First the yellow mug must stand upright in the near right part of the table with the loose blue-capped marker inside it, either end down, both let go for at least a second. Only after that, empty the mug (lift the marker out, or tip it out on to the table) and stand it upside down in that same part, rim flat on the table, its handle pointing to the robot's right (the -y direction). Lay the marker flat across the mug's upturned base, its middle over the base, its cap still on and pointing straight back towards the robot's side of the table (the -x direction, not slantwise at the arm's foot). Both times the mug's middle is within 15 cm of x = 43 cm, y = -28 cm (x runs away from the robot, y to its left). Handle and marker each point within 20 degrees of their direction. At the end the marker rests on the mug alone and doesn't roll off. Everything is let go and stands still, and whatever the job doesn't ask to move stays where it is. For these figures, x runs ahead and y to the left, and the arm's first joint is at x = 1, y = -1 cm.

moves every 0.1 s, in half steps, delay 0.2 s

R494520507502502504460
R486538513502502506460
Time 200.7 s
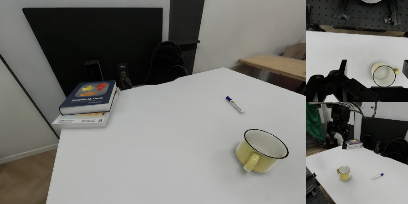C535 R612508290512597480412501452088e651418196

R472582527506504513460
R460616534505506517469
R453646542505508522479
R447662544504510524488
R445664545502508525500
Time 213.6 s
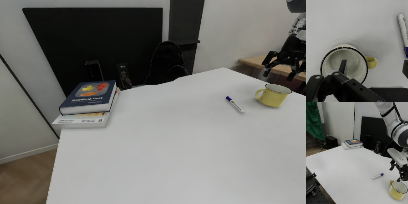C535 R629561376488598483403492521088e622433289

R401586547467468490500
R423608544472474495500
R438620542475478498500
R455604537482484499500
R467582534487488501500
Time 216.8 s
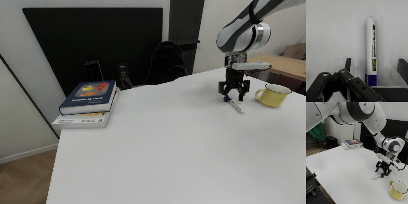C535 R602592377504590456400501493061e610467306

R505500496504496500460
R505498496503498501460
R502494495503498501462
R500492496502500499471
R500492496500500500480
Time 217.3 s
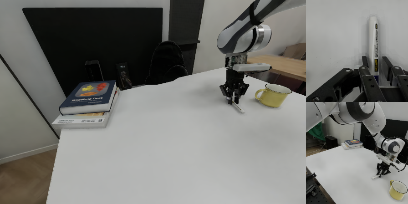C535 R603593377504591458400500491017e610466305

R499490498500500500484
R500490500500500500485
R501468502500502500485
R503446501501504497490
R506406499501510493490
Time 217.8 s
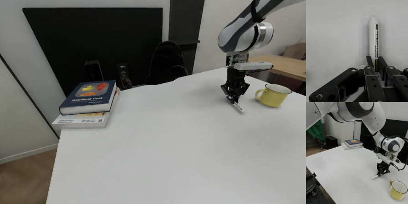C535 R603591377504591458400500491015e609462304

R509374496503518488490
R514346492505528482490
R517330488508536477490
R531344487513552470490
R545364487517564464490
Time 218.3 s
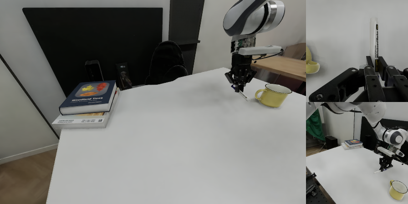C535 R606566379507593463400509504015e609450297

R572410486527586456490
R594446490536602447490
R613478495545616443490
R623494497551622441490
R636498496555622446490
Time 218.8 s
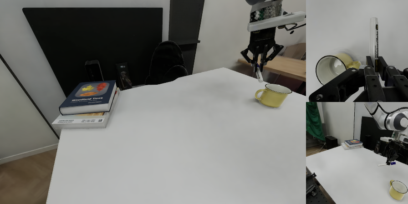C535 R620551379516595475420528554015e609436287

R644494497559620451490
R643494497560610457490
R637494500559600464490
R599498503545574474490
R568500510533552481490
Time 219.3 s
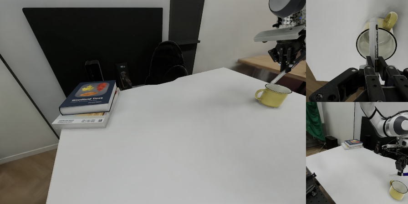C535 R651552377535593491493512599015e606432281

R529498518521530489490
R508494525513516490490
R499492529508508492490
R497492529506504493490
R500492530506502493490
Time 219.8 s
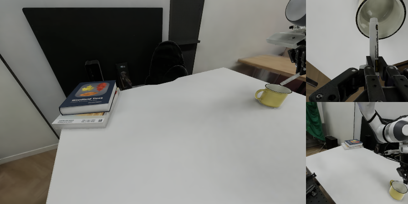C535 R657553375537593494510503599015e605431280

R502492530504502494490
R501492528504502494490
R501492523
R503496516
R501498508
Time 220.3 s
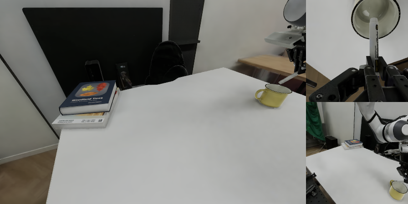C535 R657552378539592496511500599015e604432281

hold
hold
R500498496
R499498494
R498498496
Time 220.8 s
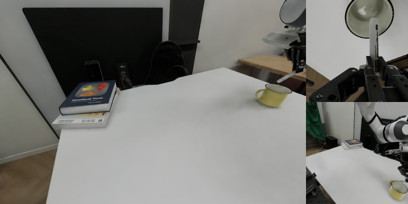C535 R658552379541591496511499599015e603433281

R498498496
hold
hold
hold
hold
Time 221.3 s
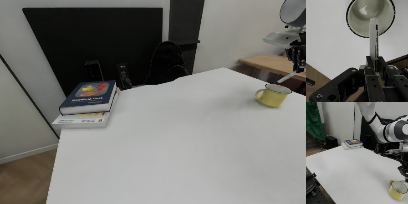C535 R658552379541591496511500599015e603434282

R496512500
R492526501
R486556504
R483586505
R483604512
R485612515
R490598517
R493582520
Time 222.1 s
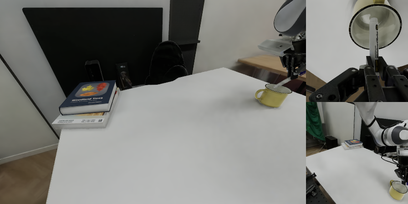C535 R654562377539592494511502599015e602437285

R495562519
R497550519
R498540516
R497534514
R499530513505500502515
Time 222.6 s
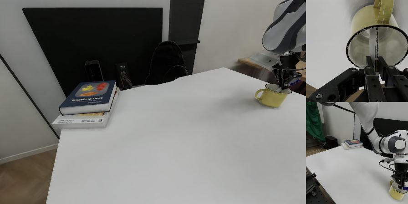C535 R653572378541591494511502599015e600443289

R498526512505500502515
R500522511503502503515
R499520509503502501507
R496510511
R492504508
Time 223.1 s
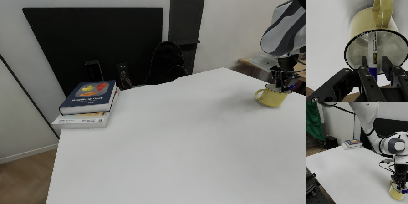C535 R653573379540591494511501599030e600445290

R483482507
R476464506
R474456500
R476454495
R483464490
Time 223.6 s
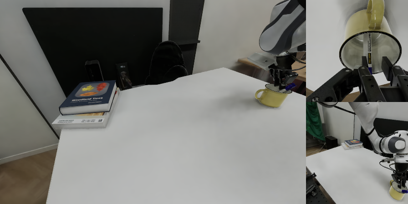C535 R651571382540591496510500599029e600444289

R493478488
R499488487
R503492486
R501494487
R501494487
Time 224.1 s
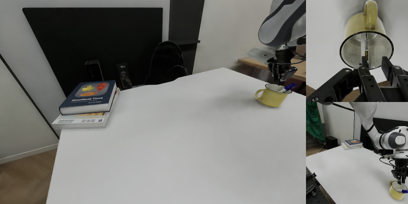C535 R649567382540592496511500599029e599442288

R499494487
R500494489
R498496490
R499498492
R500500496
hold
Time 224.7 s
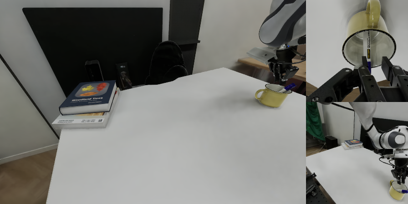C535 R649566380540591495511501599029e599442287

hold
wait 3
R503510503503498501500
R505518502503496501500
R511538500503492501500
R514556498500488500500
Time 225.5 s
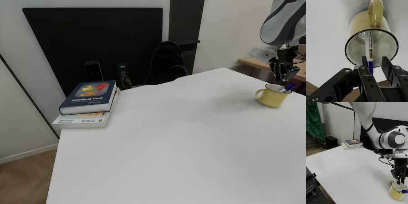C535 R649566380540591495511501599029e599442287

R517568499500486500500
R521572504500486500500
R520562507500488500500
R517550510500490500500
R512532512500492500500
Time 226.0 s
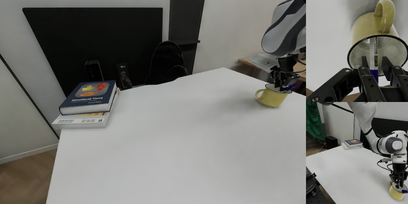C535 R651575378541591497506500600029e599443289

R507522512501492502500
R506518513501494502500
R505518511
R504518509499496503470
R504516509499496503470
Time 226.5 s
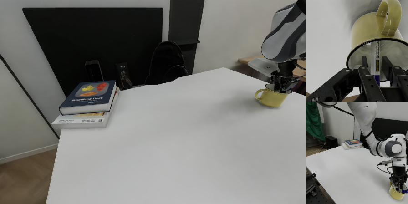C535 R652576378541591498505500600027e600445290

R504514509499496503473
R504510509501498502483
R505494507500500500485
R508478503500500500485
R514444503501500502485
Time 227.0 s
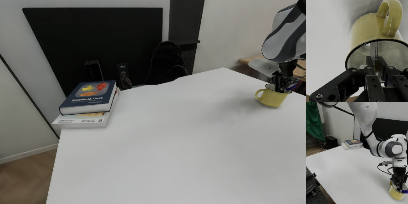C535 R652577379540592499503500600015e601444290

R522410501
R525378498499500513490
R522358491498500525490
R512372482496502532490
R505394476497502534490
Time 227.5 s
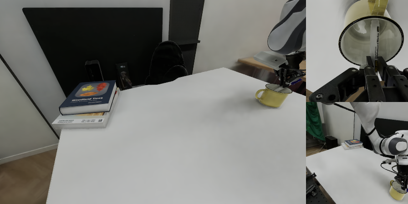C535 R657566382538593501502498600015e604440288

R497432473496502526490
R486466471496500517490
R477490473496500511490
R474500476496500506490
R478500479496502506490
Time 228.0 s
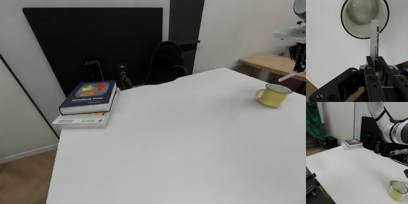C535 R661552381526597501503498600015e614430283

R484496483497502503490
R487494486
R491492489
R494492492
R498494494
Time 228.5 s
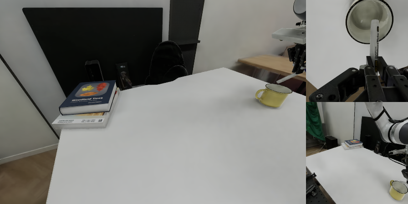C535 R658553379524597499502500600015e614429282

R501496497
R504500498
R504500500
R504500500
R505500502
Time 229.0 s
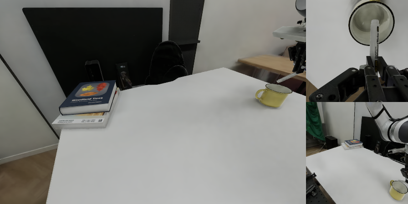C535 R658552378523597499503500600015e614428281

R503502503
R503502503
R503502503
R503502503
R503502503
R483508501501500506490
R460514498501500513490
R411526495501502528490
R368536492503504542490
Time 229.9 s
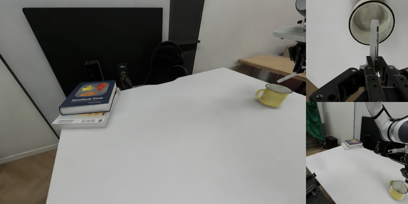C535 R657553378523597499503500600015e614428281

R338542487505504552490
R325540484506504559490
R330542484506502560490
R340546486509504561490
R365568490510504559490
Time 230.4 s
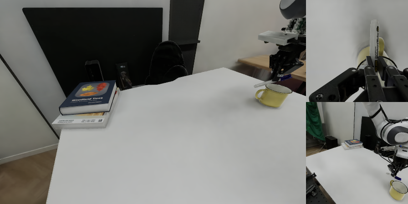C535 R627562376495600499508502600015e615429282

R388588492511504556490
R423608498508504544490
R450622504507504532490
R474610511505502517490
R485594522507502510490
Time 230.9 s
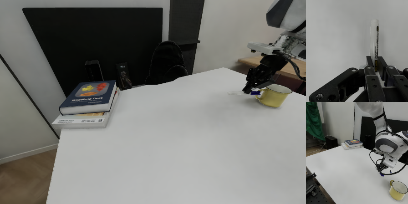C535 R604577371462592501510503599015e617433288

R492566527507502506490
R497544528508502503490
R500528526508502503490
R501520523508502503490
R503516523505502502527
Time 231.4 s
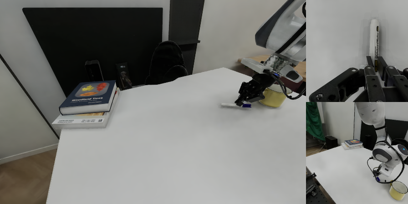C535 R602589371459591501510503599015e617441295

R504514520505502502527
R508510518505502502526
R509504516505502502518
R520486515504502498509
R528470514504502494500
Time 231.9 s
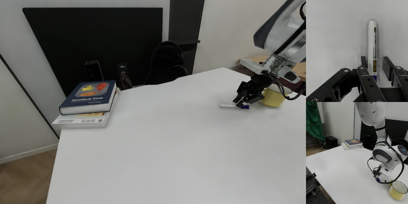C535 R602589372459591502510502600041e617441295

R542454517500502476500
R551440517498504460500
R551438517496504441500
R546442515497504427500
R546454515497504416500
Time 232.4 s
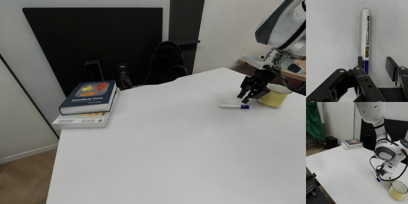C535 R611581375480598499509503600042e611439290

R551464517497504412500
R562480523495504408500
R574496536493504403500
R576510546494502405500
R575520553495500407500
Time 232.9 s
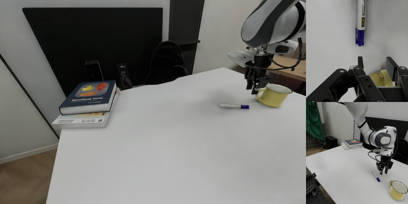C535 R620573376535593494511502599042e592445283

R559524551496498425500
R546524546497498442500
R529518538498498466500
R516510528498500481500
R509506520499500492500
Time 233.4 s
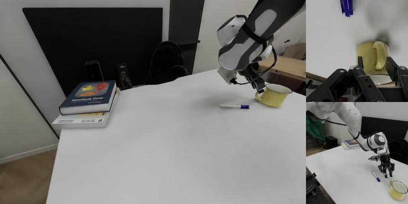C535 R628575380568573492512500599042e579461283

R502502514
R499504509
R498508505
R500510504
R502512504
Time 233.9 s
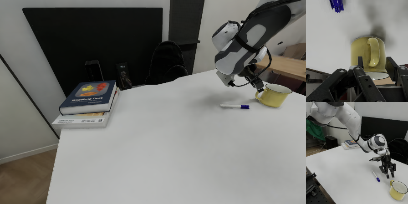C535 R629574382571570492512499599042e578466284

R502510504
R498508501
R496506500
R495502498
R497500497
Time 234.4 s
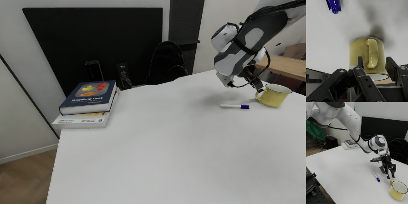C535 R630576383571570492512499599042e578467285

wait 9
R506504498
R510512498
R523524497
R532534497
R532536499
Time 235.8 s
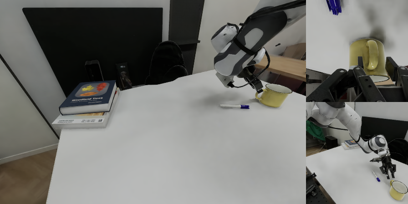C535 R631577382571570491513501599042e579467286

R530534504
R522526506
R514520507504494498500
R508514509504494498460
R506512508504496498460
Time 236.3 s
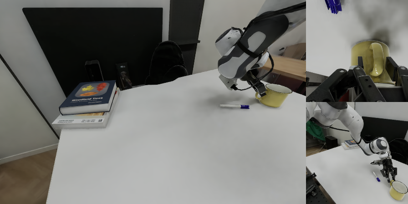C535 R635580381570571489513502599042e580468288

R506510508504496498461
R506510508504496498471
R507508506501496497480
R508504503501498497482
R508490503503498501482
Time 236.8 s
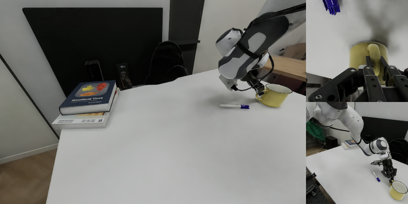C535 R634581382570571491512501599017e580468288

R508476503502498506482
R507454506504498520490
R505432507503500533490
R504414509504502550490
R507400510504502566490
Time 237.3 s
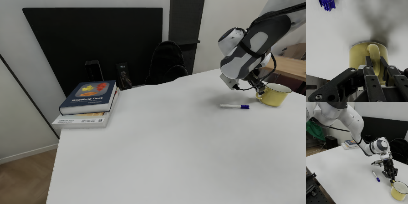C535 R636579385565576494510499600017e585462288

R510400513505504578490
R509406511507502586490
R507418512507502593490
R506424515510500594490
R507434517509500592490
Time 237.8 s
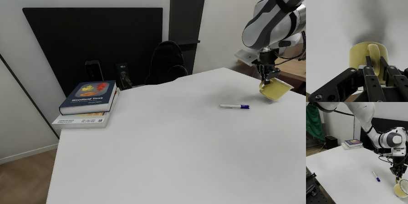C535 R641567389524597497511501599017e603446291

R511440519510498589490
R511452519509498587490
R509460527509498586490
R509472531509498581490
R510482537509496577490
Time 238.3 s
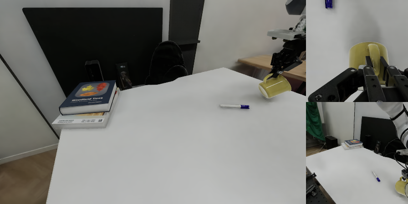C535 R647562391474597502511501599017e628438294

R508500538508496564490
R506514539507496556490
R497520534502498540490
R491520530500498530490
R485512526500498520490
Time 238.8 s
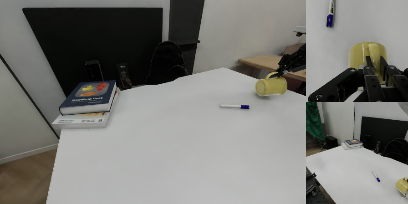C535 R652565394439579507511499599017e645445299

R483502521499498513490
R500500500500500500490
hold
hold
hold
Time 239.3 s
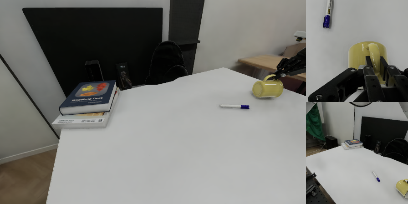C535 R652566395437577508511499599017e648449301

R504500498
hold
R504502498499500503490
R504504498498500505490
R502506499498498505490
R500508500497498508490
R496508502497496508490
R494508502498496510490
R493508503497496508538
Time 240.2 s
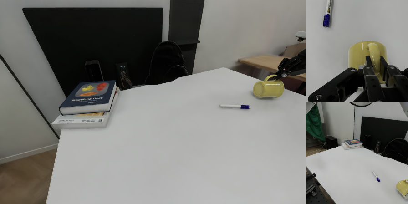C535 R654566395437577508511499599017e649449301

R493508503497496508538
R490506502498496505538
R489500505496496502529
R490490507497496488520
R493480505495498474512
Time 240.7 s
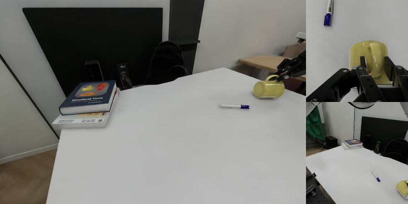C535 R653568395436576507510500599048e648450302

R494476502494500450500
R491470499491502430500
R485470491490504415500
R480470485491504408500
R484476478492504405500
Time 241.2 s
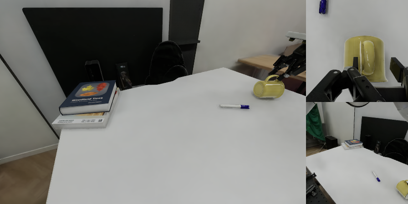C535 R654567398461592503508500600055e638447301

R492482475494504405500
R499488477494506405500
R505490482495506402500
R509498492497504401500
R512504502499502400500
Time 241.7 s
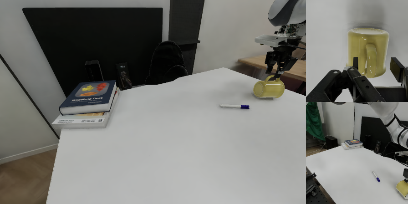C535 R650564395521598495508503600055e612447296

R513510505499500411500
R513512514498500420500
R515506520501500441500
R514500522503500455500
R513488520503502472500
